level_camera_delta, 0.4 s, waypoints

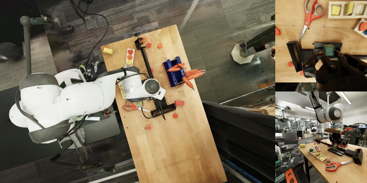R 66 1001 72, 0 100 2, -31 -2 95, 38. Camera 1072, 0 100 6, 100 1 0

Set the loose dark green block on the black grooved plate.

R507520509498503501463
